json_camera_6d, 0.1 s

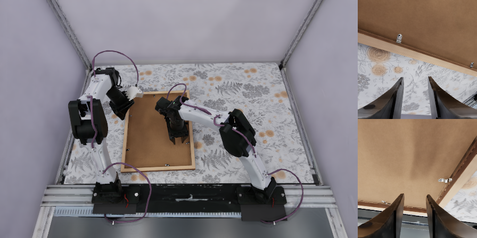R -3 98 985, -2 48 88, 98 -18 12, 32. L -275 -21 1032, 28 52 81, 50 64 -59, 34. Camera 959, -2 -49 -87
{"right": {"position": [-0.003, 0.098, 0.985], "rotation": [-0.212, -0.861, 0.462, 0.977, -0.177, 0.120], "gripper": 0.032}, "left": {"position": [-0.275, -0.021, 1.032], "rotation": [0.821, -0.564, 0.086, 0.500, 0.639, -0.585], "gripper": 0.034}}

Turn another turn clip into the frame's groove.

{"right": {"position": [-0.031, 0.155, 0.949], "rotation": [-0.350, -0.810, 0.471, 0.936, -0.315, 0.155], "gripper": 0.027}, "left": {"position": [-0.287, 0.016, 0.970], "rotation": [0.409, -0.898, 0.163, 0.697, 0.193, -0.690], "gripper": 0.044}}
